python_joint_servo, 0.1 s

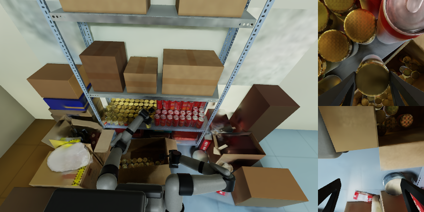R joints -54 74 -75 -142 -8 58 -57, 300 -183 -10, 1 -1 -100, 100 0 1, 89. L joints -56 2 -28 -69 1 84 -41, 612 40 89, 30 -22 -93, -60 -80 -1, 49. Camera -108 -69 1038, 70 1 -72, 4 -100 2
right.servo_j([-0.944, 1.290, -1.317, -2.483, -0.132, 1.017, -0.996])
right.gripper.move(0.089)
left.servo_j([-0.976, 0.033, -0.481, -1.201, 0.021, 1.459, -0.713])
left.gripper.move(0.049)

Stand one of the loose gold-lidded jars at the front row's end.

left.servo_j([-1.005, 0.028, -0.488, -1.138, 0.066, 1.417, -0.706])
left.gripper.move(0.030)
